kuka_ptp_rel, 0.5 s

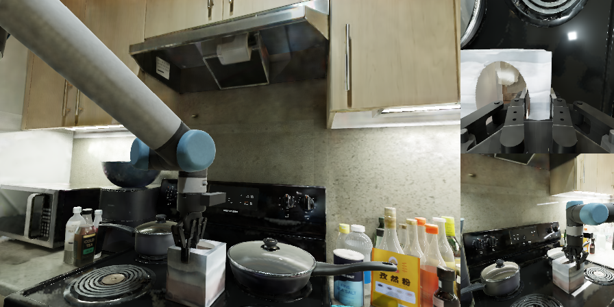R joints -216 -87 121 -124 -90 66, 440 -155 108, -1 0 -100, -98 20 1, 25. Camera -123 -373 320, 98 21 8, 20 -98 3

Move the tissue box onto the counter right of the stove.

PTP_REL {A1 -0.07, A2 -4.70, A3 -5.74, A4 10.43, A5 0.00, A6 -0.09}
GRIP(25.3)
